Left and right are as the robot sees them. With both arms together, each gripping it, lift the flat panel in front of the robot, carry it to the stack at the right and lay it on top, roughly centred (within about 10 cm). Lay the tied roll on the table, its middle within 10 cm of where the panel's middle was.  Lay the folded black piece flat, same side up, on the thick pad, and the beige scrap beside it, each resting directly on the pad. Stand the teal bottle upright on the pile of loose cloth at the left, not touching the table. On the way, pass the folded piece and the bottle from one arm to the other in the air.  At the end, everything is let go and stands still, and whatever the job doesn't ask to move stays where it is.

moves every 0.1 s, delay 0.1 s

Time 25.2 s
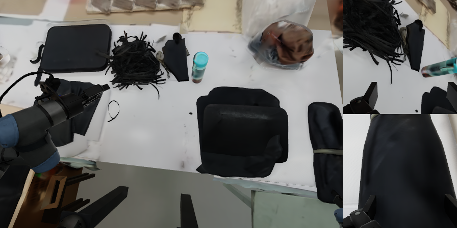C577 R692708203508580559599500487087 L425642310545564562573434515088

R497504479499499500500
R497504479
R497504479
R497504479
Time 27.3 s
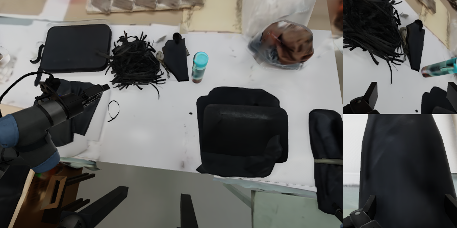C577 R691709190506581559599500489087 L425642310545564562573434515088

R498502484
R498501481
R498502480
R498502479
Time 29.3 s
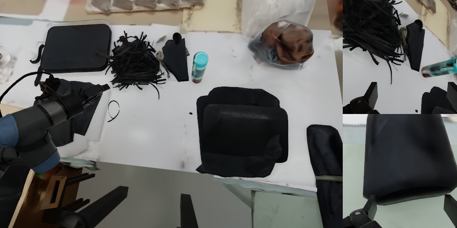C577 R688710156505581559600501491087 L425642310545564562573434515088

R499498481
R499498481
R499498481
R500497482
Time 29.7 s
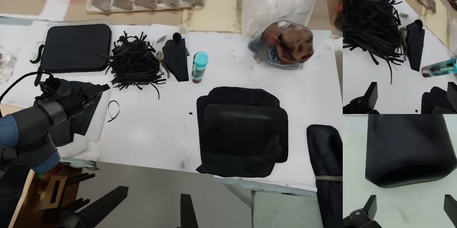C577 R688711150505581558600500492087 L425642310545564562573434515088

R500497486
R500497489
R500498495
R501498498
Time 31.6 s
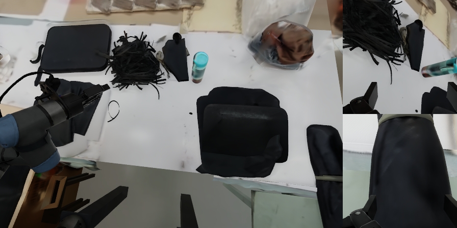C577 R689701174502583556600500497087 L425642310545564562573434515088

R503502551498498500500
R503505546498498500500
R502509539
R502515522
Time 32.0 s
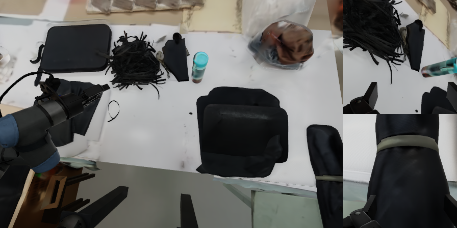C577 R690701192500584554600500500087 L425642310545564562573434515088

R501518510
R500517499
R499515497
R499511493
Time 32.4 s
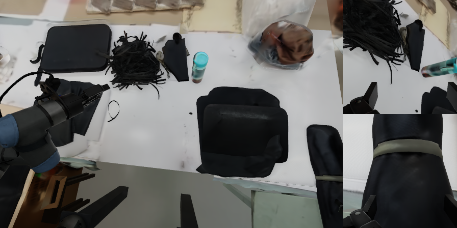C577 R691705196500584554600500500087 L425642310545564562573434515088

R500508490
R500505488
R499505488
R499505488
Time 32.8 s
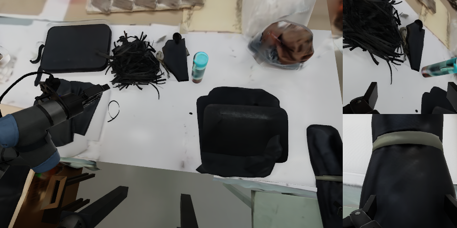C577 R691707193500584554600500500087 L425642310545564562573434515088

R499504488
R499503488
R499503488
R499502492
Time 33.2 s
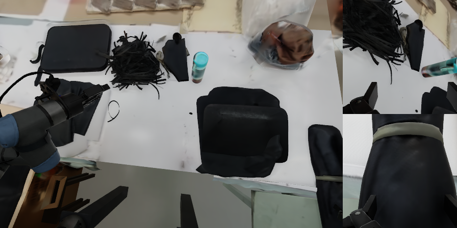C577 R691708189500584554600500500087 L425642310545564562573434515088

R499502496
R499502499
R499502499
hold
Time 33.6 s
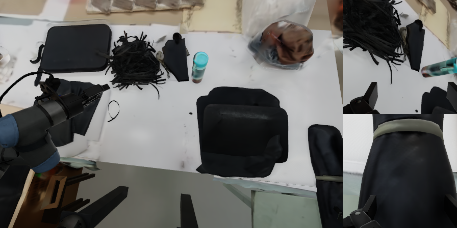C577 R691708188500584554600500500087 L425642310545564562573434515088

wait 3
R500501496
R500501493
R500501491
R500500492
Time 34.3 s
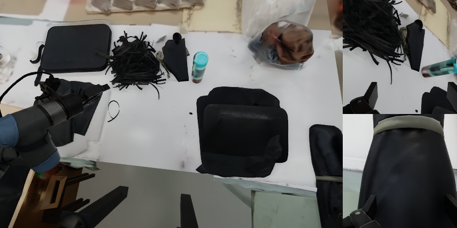C577 R691709186500584554600500500087 L425642310545564562573434515088

R500500492
R500500492
R499500495
R499500498
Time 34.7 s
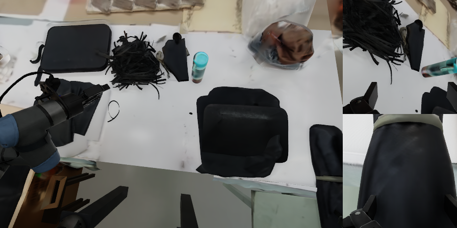C577 R691709184500584554600500500087 L425642310545564562573434515088

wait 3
R500500497
R500500494
R500500491
R500501491
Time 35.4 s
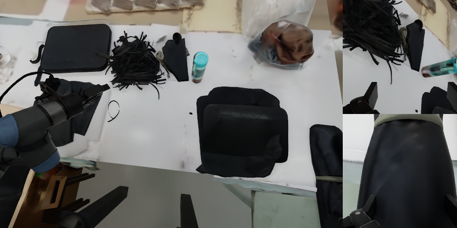C577 R691709182500584554600500500087 L425642310545564562573434515088

R500501491
R500501492
R499501494
R499501497
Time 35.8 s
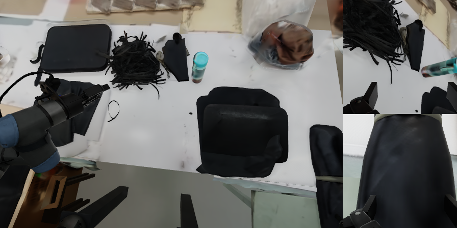C577 R691709179500584554600500500087 L425642310545564562573434515088

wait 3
R500500497
R500501494
R500501491
R500501491
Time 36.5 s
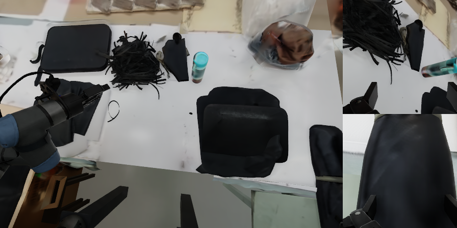C577 R691709178500584554600500500087 L425642310545564562573434515088

R500501491
R500501492
R499501494
R499501497
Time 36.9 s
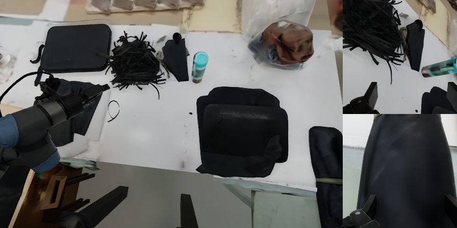C577 R691709175500584554600500500087 L425642310545564562573434515088

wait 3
R500501497
R500501494
R500501491
R500501491
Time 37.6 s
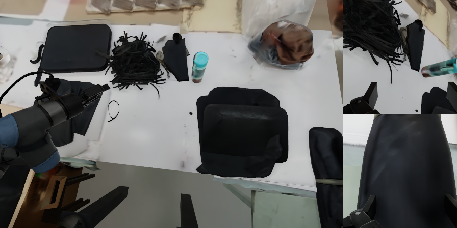C577 R691709173500584554600500500087 L425642310545564562573434515088

R500502491
R500502491
R500501494
R500501497
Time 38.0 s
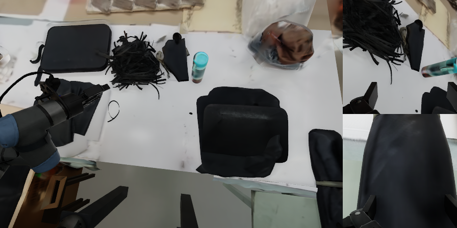C577 R691709170500584554600500500087 L425642310545564562573434515088

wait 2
R500502496
R500502493
R500502491
R499502491
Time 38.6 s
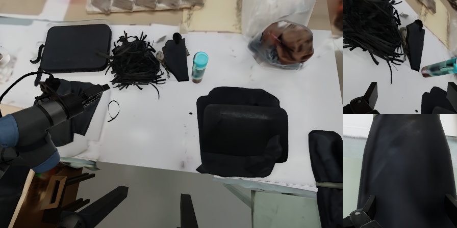C577 R691710169500584554600500500087 L425642310545564562573434515088

R499502491
R499503490
R499503493
R499503496
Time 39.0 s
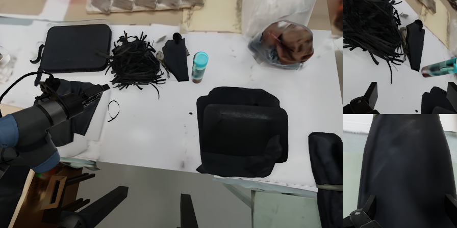C577 R691710166500584554600500500087 L425642310545564562573434515088

R499503499
R499502499
R499502499
R499502499
R499502499
R499502499
R499502499
R499502499
R499502499
R499502499
R499502499
R499502495499500500500
R499502490
R499502484
R499502482
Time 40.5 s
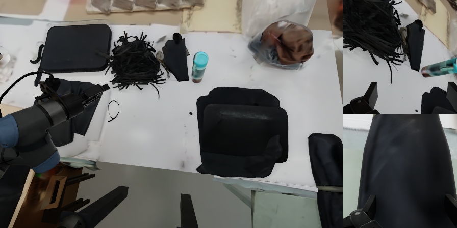C577 R691710164500584554600499500087 L425642310545564562573434515088

R499502480
R499502480
R499502480
R499502480
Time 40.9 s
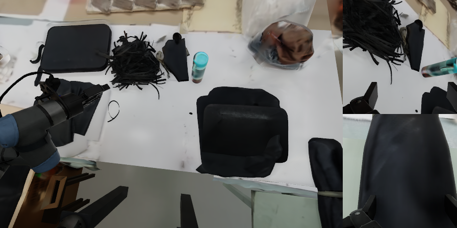C577 R690710157500584554600499500087 L425642310545564562573434515088

R499502480
R499502480
R499502480499499501500
R499502480
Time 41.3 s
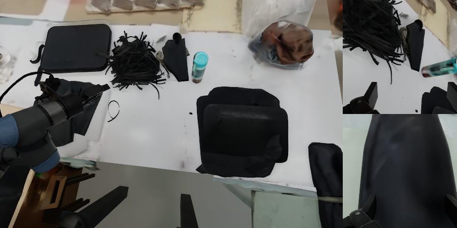C577 R690710150500584554600500500087 L425642310545564562573434515088

R499503481
R499503482
R499503485
R500503488
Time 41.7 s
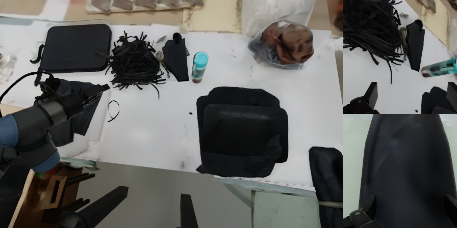C577 R690710144500585553600500501087 L425642310545564562573434515088

R500503494
R500502497
R500502500
R500502500
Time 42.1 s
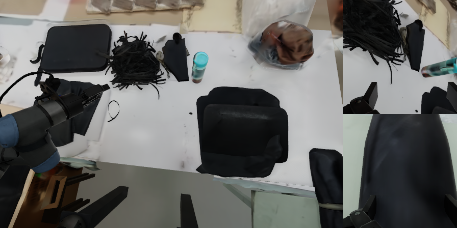C577 R690710142499585553600500501087 L425642310545564562573434515088

R500502500
R500502500
R500502500
R500502500
R500502500
R500502500
R500502500
R500502500
R500502500
R499495502
R498488504
R496471509
R496459513
R487456527496502492500
R479461539492505485500
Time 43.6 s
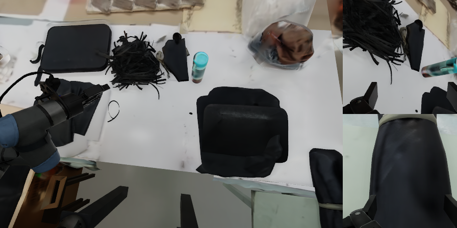C577 R688700145500585552600500501087 L425642310545564562573434515088

R468478550488507478500
R466491550487508475500
R464501551486509474500
R465501550486509473500
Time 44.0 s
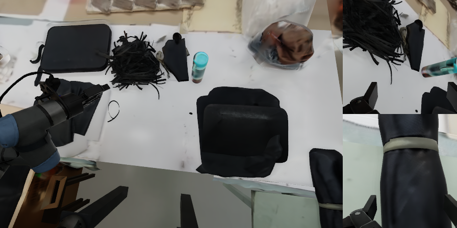C577 R677693161527588538596473494087 L425642310545564562573434515088

R465501551486509474500
R464501551486509473500
R466501551486509474500
R468502550486509474500
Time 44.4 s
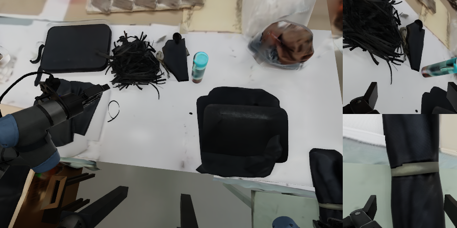C577 R664694179559579517580441492087 L425642310545564562573434515088

R490511543487508477500
R509521536489507480500
R529526523493504487500
R532525516496502492500
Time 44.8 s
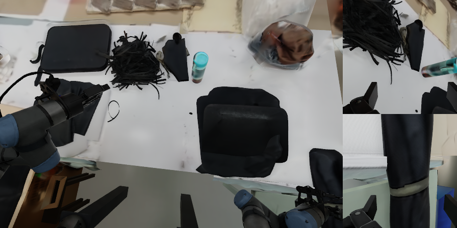C577 R662698193580560499560420496087 L425642310545564562573434515088

R529518508498501496500
R520513506498501497500
R510505503
R504503502
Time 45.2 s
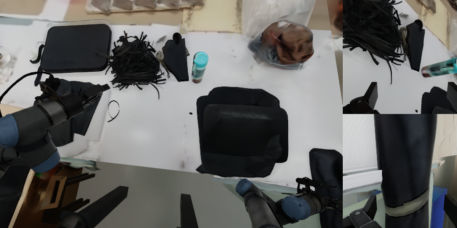C577 R671705197583555496555416497087 L425642310545564562573434515088

hold
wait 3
R507504501
R513508501
R522514500
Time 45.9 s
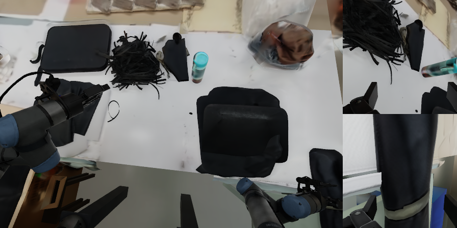C577 R672706197584555496555416498087 L425642310545564562573434515088

R526517500
R524516499
R519512499
R514509499
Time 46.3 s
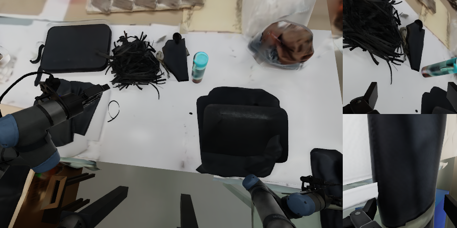C577 R681711197584555496555416498087 L425642310545564562573434515088

R514509499
R513509499
R512508499
R507505500500500500460
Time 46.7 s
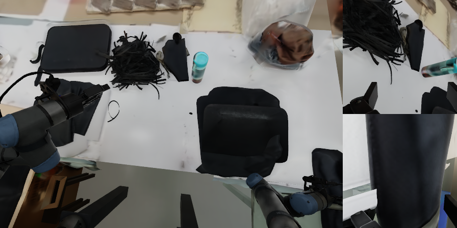C577 R686714197584555496555416498087 L425642310545564562573434515088

R503502500500500500460
R500500500500500500460
R500502500500500501460
R500502500500500501460
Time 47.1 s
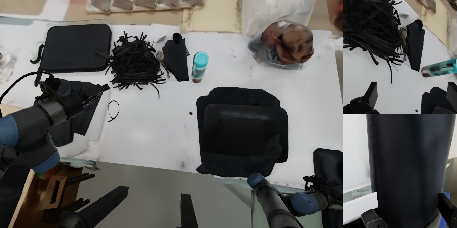C577 R687715197584554496554416497073 L425642310545564562573434515088

R500502500500500500460
hold
hold
R499502500
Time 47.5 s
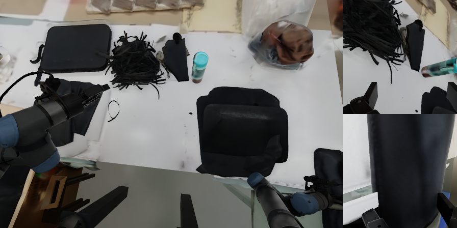C577 R687715197584554496554416497072 L425642310545564562573434515088

R499502500
R499498500
R499493500
R499489500
R499487500500500501460
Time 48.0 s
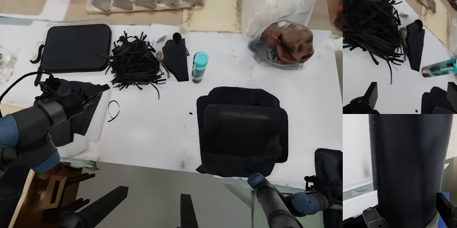C577 R687713197584554496554416497068 L425642310545564562573434515088

R499486500500500501460
R499486500500500500460
R500487500500500500460
R500487500500500500460
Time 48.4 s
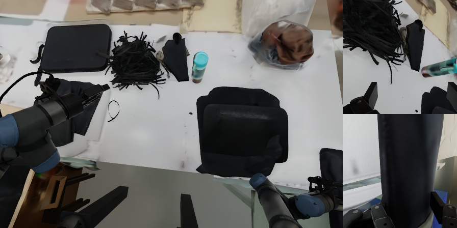C577 R687709197584554496554416497055 L425642310545564562573434515088

R500486500500500500460
R499486500500499500460
R498481500500499500460
R497476500500500501460
